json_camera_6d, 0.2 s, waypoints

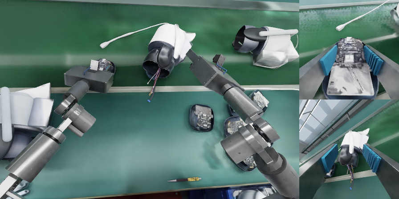R 153 -137 547, -28 -66 69, 78 26 56, 50. L -198 -137 702, 10 -51 85, 98 21 1, 51. Camera 651, 10 -38 -92
{"right": {"position": [0.153, -0.137, 0.547], "rotation": [0.556, -0.701, -0.447, 0.783, 0.261, 0.564], "gripper": 0.050}, "left": {"position": [-0.198, -0.137, 0.702], "rotation": [0.186, -0.831, -0.525, 0.977, 0.213, 0.009], "gripper": 0.051}}

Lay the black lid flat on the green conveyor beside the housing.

{"right": {"position": [0.152, -0.137, 0.547], "rotation": [0.556, -0.701, -0.447, 0.783, 0.261, 0.564], "gripper": 0.050}, "left": {"position": [-0.198, -0.135, 0.705], "rotation": [0.192, -0.831, -0.522, 0.976, 0.217, 0.013], "gripper": 0.015}}
